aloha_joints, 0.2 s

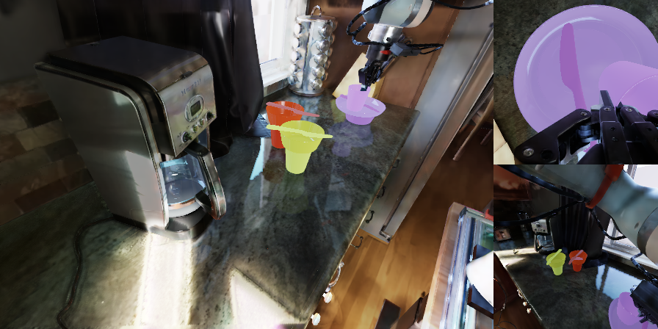R joints -22 26 -24 -95 19 116 -38, 502 -421 122, 4 11 -99, 26 96 12, 3. Camera 260 548 450, 52 -61 -61, -76 -65 1
[-0.383, 0.450, -0.416, -1.666, 0.328, 2.027, -0.661, 0.04]

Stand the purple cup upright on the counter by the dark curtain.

[-0.383, 0.420, -0.425, -1.606, 0.298, 1.933, -0.634, 0.00]
